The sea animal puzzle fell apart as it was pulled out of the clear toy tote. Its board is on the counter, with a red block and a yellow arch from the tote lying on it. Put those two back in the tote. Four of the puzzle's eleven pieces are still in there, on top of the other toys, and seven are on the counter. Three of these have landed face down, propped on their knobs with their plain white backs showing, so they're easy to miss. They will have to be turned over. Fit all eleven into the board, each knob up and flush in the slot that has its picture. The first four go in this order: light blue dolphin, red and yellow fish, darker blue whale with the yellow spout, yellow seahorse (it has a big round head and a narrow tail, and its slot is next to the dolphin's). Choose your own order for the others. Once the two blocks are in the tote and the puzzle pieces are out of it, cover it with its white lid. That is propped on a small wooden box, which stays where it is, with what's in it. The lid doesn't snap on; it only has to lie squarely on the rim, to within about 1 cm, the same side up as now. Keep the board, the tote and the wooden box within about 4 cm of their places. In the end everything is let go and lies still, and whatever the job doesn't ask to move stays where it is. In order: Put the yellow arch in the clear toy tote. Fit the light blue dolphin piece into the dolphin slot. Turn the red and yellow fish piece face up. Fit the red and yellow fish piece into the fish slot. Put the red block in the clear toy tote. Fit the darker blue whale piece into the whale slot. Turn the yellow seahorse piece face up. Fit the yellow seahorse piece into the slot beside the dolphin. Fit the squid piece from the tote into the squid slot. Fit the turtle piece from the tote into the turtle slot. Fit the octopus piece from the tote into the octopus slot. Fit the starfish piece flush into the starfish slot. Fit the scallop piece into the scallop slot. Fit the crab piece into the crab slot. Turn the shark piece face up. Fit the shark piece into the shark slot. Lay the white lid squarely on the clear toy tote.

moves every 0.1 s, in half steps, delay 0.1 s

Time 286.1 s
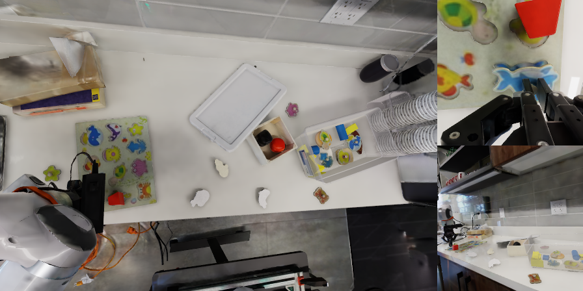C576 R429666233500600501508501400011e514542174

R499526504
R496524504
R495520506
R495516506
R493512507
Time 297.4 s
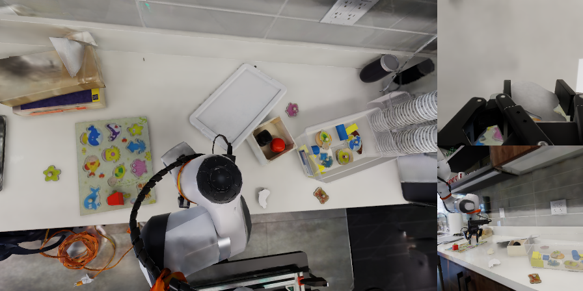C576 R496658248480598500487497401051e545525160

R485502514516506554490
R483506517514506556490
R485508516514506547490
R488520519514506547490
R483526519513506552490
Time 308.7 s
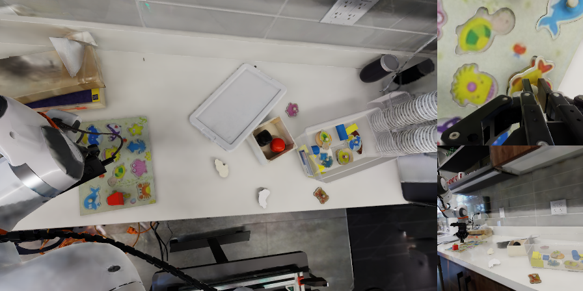C576 R425667259501599484415493448011e503561186

R502496504
R501496501
R503496500
hold
hold
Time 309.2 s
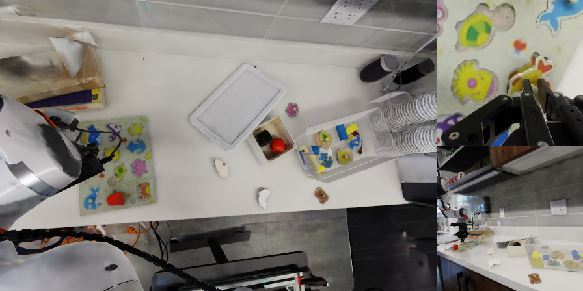C576 R425667260502599484415493448011e502562186

R503500497
R503500497
R503500497
R503500497
R504506493
R504514490500502500490
R504514490
R502510491
R500514497
R500518500
R499516501
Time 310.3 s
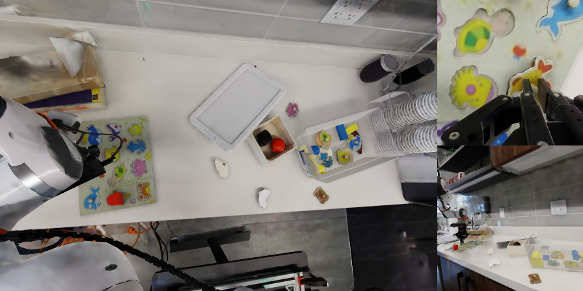C576 R426668258503599483414494449011e502562186

R497514503
R496510504
R496508504
R496508504
R496508504
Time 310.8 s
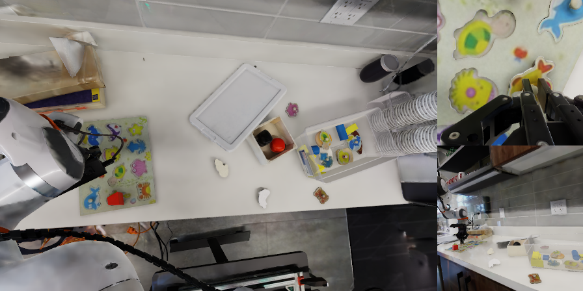C576 R426669258503599483414494449011e502563186

R497504503
hold
R499500501
R500498503
R499498504
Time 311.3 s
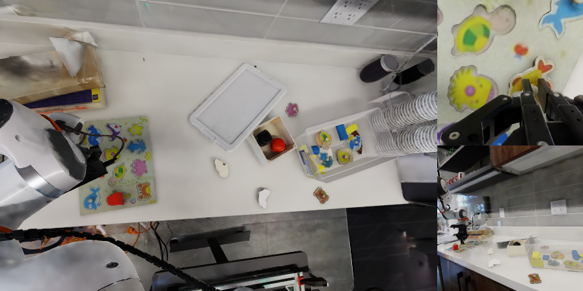C576 R425670259502599484414493449011e502563186

R499498507
R499498507
R499498507
R499498507
R499498507
R499498507
R499498507
R499500504
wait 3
R500500500499500499515
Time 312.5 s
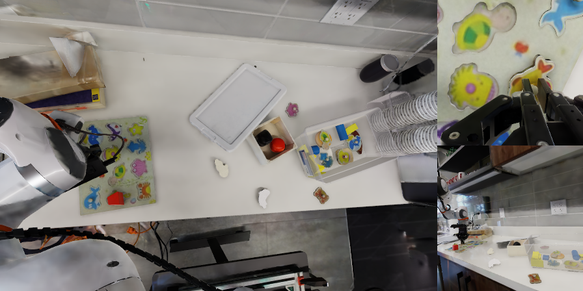C576 R425670260501599485414493450011e502563186

R500500500499500499515
R501498499499500499515
R503498497499500499505
R503498494
R501498496
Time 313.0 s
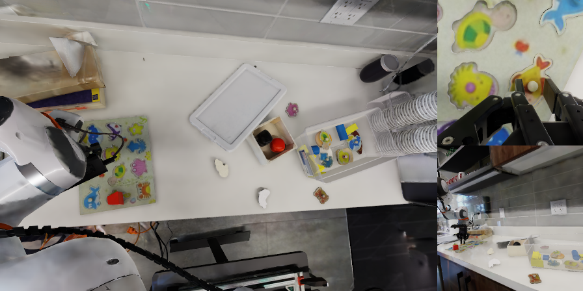C576 R425670260501599485414493450026e501564187

R501498496
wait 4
R501482501
R502466504
R514444494503504500500
R527428479504508501500
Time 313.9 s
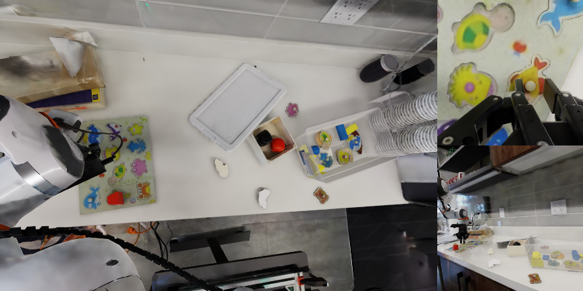C576 R425668260502599484414493450026e502562186

R558420442510516501513
R587420406515522498513
R604428381521524497518
R613434368523526499508
R611448373521522500512
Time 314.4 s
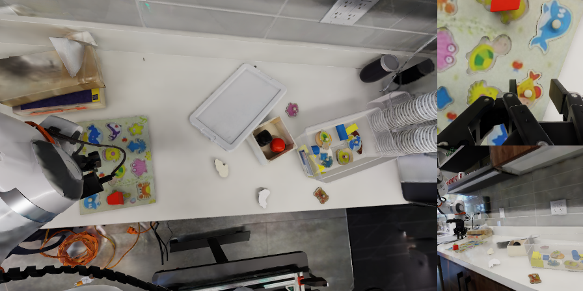C576 R431656252501599490409496460044e509548178

R603458388518520500505
R586472416514514502505
R567482437511510502500
R547492462510506504500
R530498479507504504500
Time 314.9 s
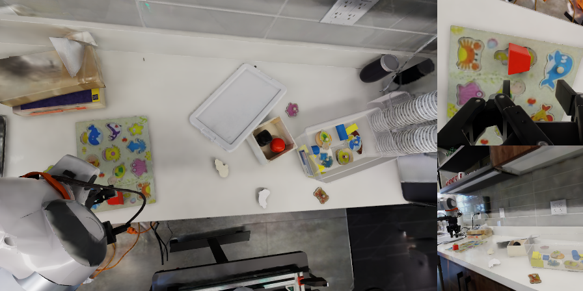C576 R443648236502600496405501470053e522533164

R521502489507500504500
R514502494507500504500
R511502497507498504500
R510500495506498503500
R510500495
